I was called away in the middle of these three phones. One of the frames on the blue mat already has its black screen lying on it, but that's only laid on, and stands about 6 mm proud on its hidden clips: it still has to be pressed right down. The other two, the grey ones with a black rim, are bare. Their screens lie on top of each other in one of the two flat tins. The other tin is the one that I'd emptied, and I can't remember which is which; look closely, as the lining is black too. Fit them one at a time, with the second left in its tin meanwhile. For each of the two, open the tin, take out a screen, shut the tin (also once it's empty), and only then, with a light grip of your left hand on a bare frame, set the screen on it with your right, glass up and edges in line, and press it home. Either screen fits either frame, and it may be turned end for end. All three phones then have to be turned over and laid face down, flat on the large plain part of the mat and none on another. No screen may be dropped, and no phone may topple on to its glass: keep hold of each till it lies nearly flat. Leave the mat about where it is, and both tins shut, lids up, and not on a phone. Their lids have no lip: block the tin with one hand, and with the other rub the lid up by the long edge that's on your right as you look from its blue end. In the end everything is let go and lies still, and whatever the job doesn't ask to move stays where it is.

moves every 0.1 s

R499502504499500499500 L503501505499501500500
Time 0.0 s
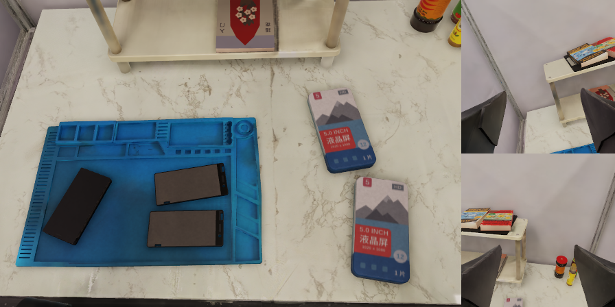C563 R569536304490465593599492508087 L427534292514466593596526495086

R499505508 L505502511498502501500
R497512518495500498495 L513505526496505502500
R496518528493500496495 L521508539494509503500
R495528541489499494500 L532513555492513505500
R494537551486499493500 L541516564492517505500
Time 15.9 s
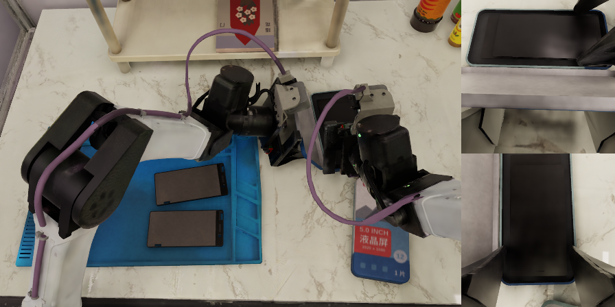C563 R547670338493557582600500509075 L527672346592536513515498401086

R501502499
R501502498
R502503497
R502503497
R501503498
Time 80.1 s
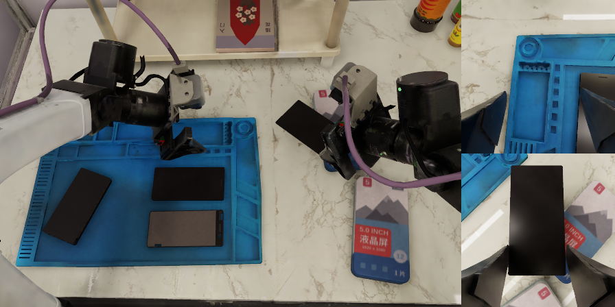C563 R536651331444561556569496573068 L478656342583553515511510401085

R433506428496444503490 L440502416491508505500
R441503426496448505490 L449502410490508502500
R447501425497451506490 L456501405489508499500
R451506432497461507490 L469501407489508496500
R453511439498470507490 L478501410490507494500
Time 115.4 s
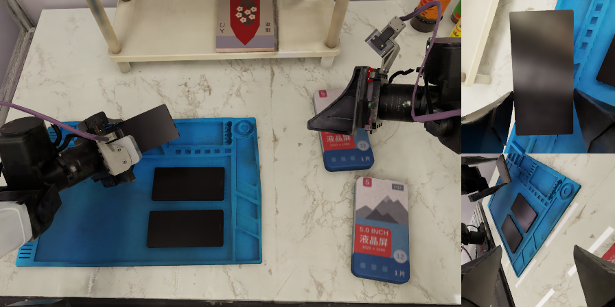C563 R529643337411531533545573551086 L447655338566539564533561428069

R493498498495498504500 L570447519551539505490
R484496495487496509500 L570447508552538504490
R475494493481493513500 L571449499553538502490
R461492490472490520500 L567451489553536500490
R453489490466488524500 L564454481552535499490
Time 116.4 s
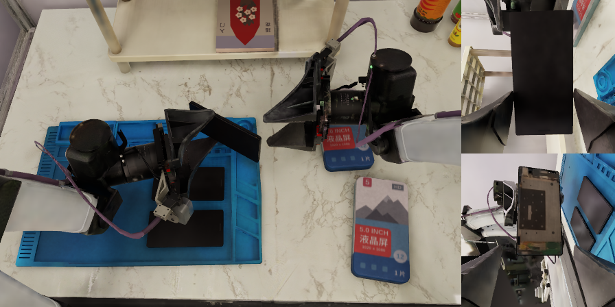C563 R506639331400506507506600503086 L485641332597506523497599488069

R481491492493497508500 L508481493515507497490
R488495495497498504500 L505486495510505498490
R492501498 L504488496508504498490
R495506500 L504489497507504498490
R497508502 L504489497507504498490
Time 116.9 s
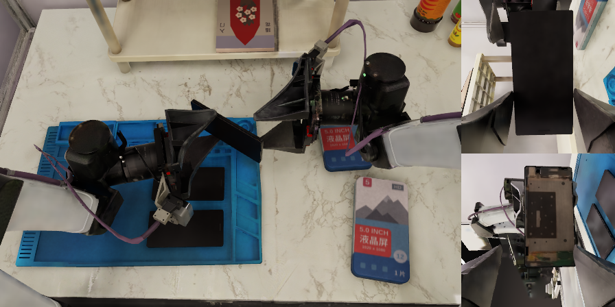C563 R502635329400501504501600500086 L486639331598503520498600495069

R497508502 L504491497506504498490
R497509502 L503493499504502499490
R497508502 L502495501503501499490
R498507502 L501496502
R499503501 L500497503
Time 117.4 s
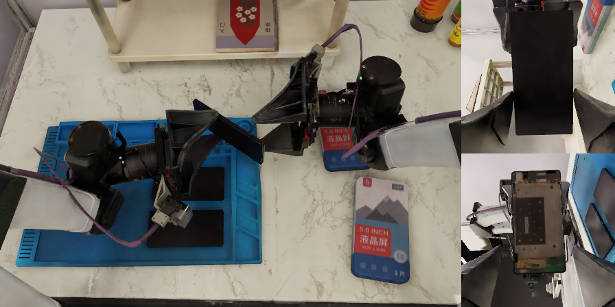C563 R501637329400501503501600498086 L487637330599501517499600499069

L500499502
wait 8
R499500500
R497500499
R493500498
R489501497
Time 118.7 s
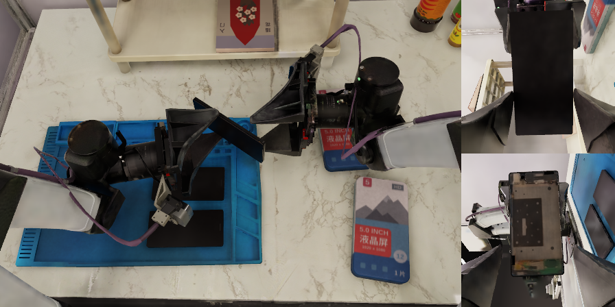C563 R501637329400501504501600498086 L487637330599501517499600500069

R487501496
R487501497
R491501498
R494501500
R497501501
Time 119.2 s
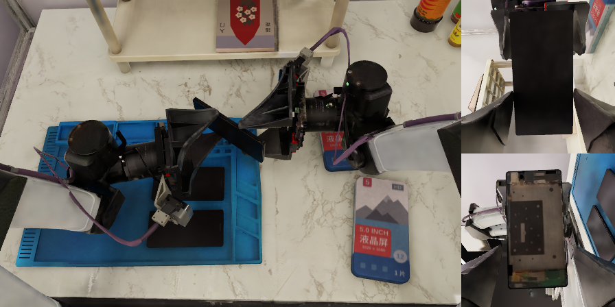C563 R496637327400501503501600499086 L487637330599501517499600500069

R498501501
hold
hold
hold
hold
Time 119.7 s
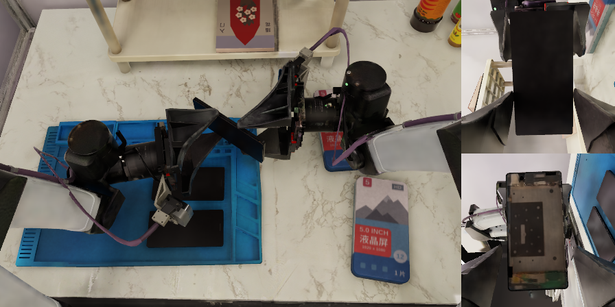C563 R496637327400501504501600499086 L487637330598501517499600500069

R500501501500500500470
R500501500500500500470
R500501500499500500478
R500501500499500500487
R500501500499500500487
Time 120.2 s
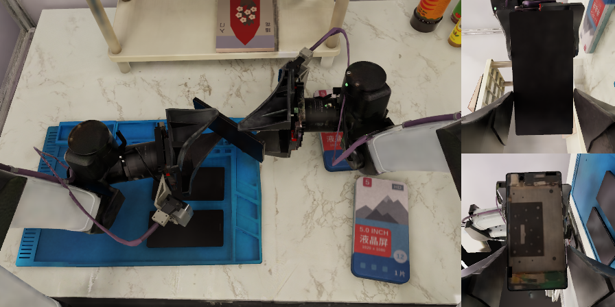C563 R496637327400501504501600499070 L487637330598501517499600500069

R500501500500500500487
hold
hold
L500500500500500500518
L500500500500500500518
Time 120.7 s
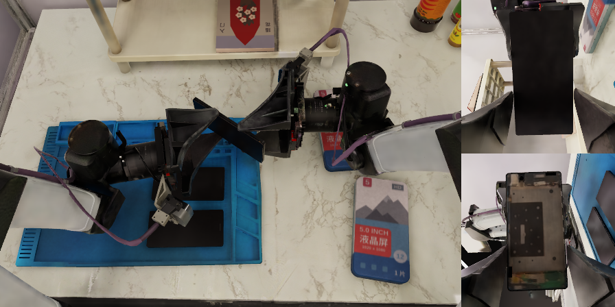C563 R496637327400501504501600499070 L487637330598501517499600500077

L500500500500500500516
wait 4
L496500499
L492500497
L480500493
L469500488
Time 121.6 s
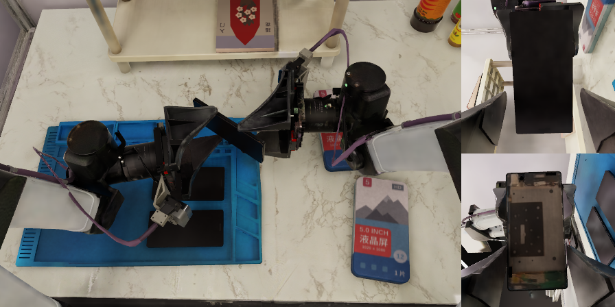C563 R496637327400501504501600499070 L485638330598501518499600499085

L456487493500497500500
L451471500501494500500
L451451509502490500500
L454445514499487500500
R495500502502500500490 L454439513497484500500
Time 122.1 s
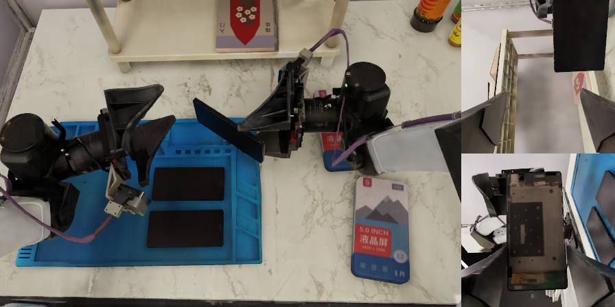C563 R496637327400501504501600499070 L467621333595499532500600505085

R489501503505501499490 L452436510495481500500
R474505506512501497490 L450439497492479499500
R460508510519501494490 L451442488491477499500
R442513513528501490490 L459456480489479498500
R430517514535501487490 L465467478488481498500
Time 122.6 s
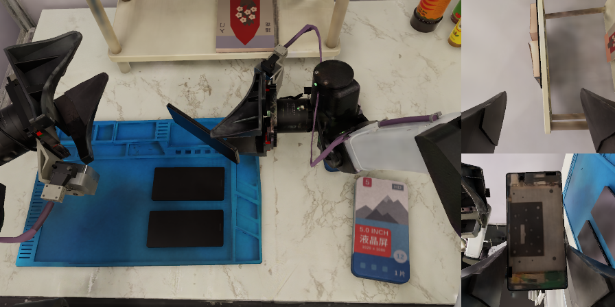C563 R482639327400505503506599516070 L450592329584497554498599510085

R425523508541500483490 L475485482487486497500
R426529503544499480490 L481496488488489497500
R433533497546496477490 L488504495490493497500
R439533494548494475490 L491506499492495498500
R449531489548491475490 L493502501495496498500
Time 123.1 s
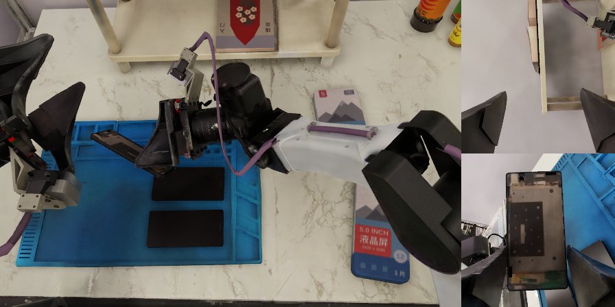C563 R452647322403525502521575563070 L446590325579501561499600501085

R456529485548489474490 L494498501498497499500
R465526481547486475490 L495495500
R470523480546484475490 L495494500
R478519481542483477490 L496495500
R483516483539483479490 L497496499
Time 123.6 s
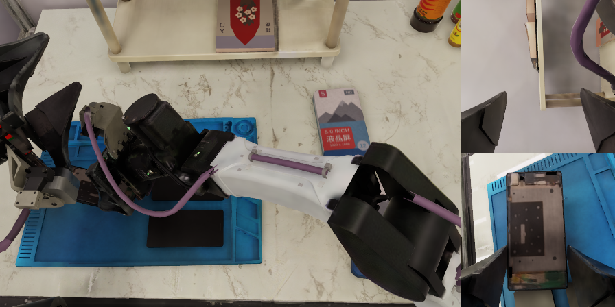C563 R436655310412548503518527595070 L445589325577501563499600500085

R486520490530487483490 L499498499
R485524498523490487490
R487526505515494492490
R490526509509497495490
R494519509506499498490
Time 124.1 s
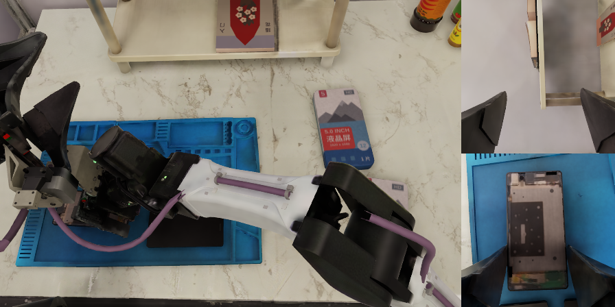C563 R432667306421561504509505599070 L444589325577501564499600500085

R493509508505499501490
R491500507504499503490
R490496507504499504490
R491495506504499505490
R491495505503499504490
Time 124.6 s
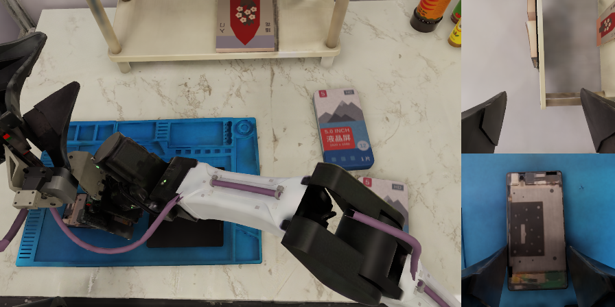C563 R432671307422562505510504599070 L444589325577501564499600500085

R492494505503499504490
R493495504503499503490
R493495504503499503490
R493494504503499503490
R493494504502498504490
R494494503502498503490
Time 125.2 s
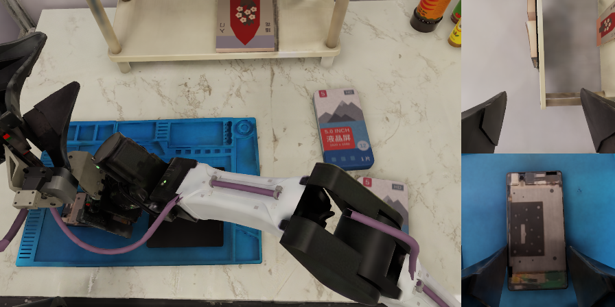C563 R432671307421561506509502600070 L444589325577501564499600500085

R494493502502499503490
R495493502
R496492502
R497494501
R498496500
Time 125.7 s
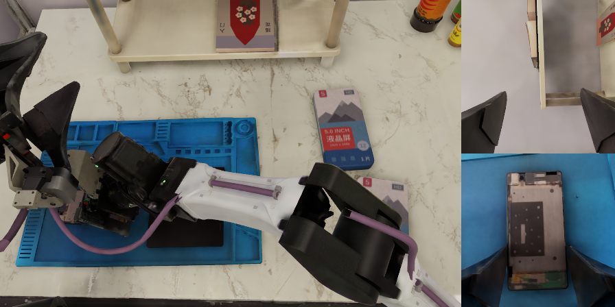C563 R430670308420559507509501600070 L444589325577501564499600500085

R500498499
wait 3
R501501499
R501503499
R501504499499500499490
R502506499
R502506499
R502506499
R502506499499500499514
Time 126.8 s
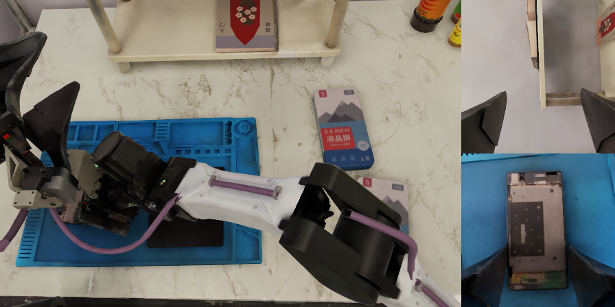C563 R430670308419559506509501600070 L444589325577501564499600500085

R502506499499500499514
R502506500499500499512
R503507499
R503507499
R503507500
R503507500
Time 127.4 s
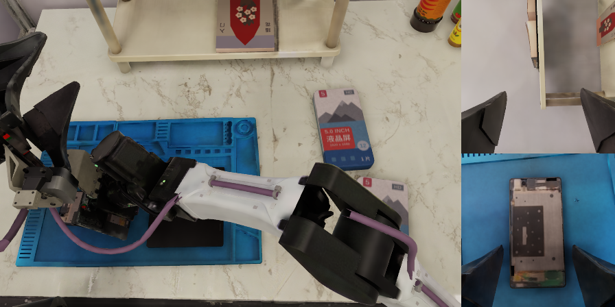C563 R430670308419558506508501600082 L444589325577501564499600500085

R503506500
R502504500
R502502500
R502502499
R502502499
R502502499
R502502500
R502502499
R502502499
R501502499
hold
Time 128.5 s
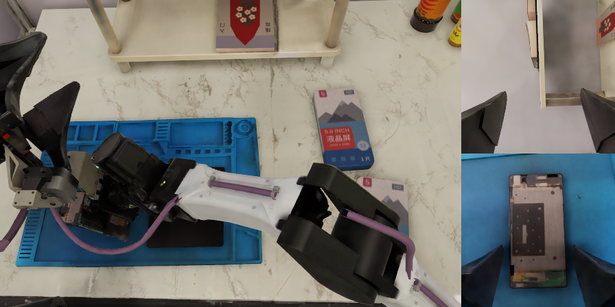C563 R430671308419559506508501600082 L444589325577501564499600500085

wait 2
R501498500
R500495500
R499489500501500501500
R498481501502500503500
R501469506503500504500
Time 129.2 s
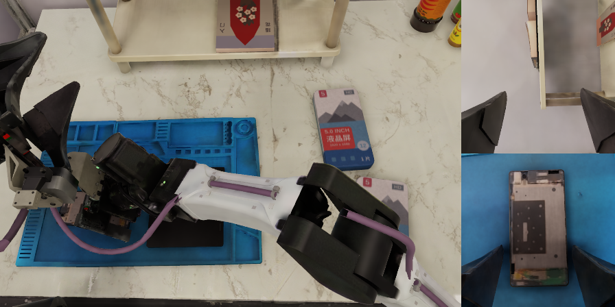C563 R431672307420560505508502600082 L444589325577501564499600500085

R506458510504500505500
R524457517504498503500
R540455526505497501500
R560454535505496499500
R572456539505496498500
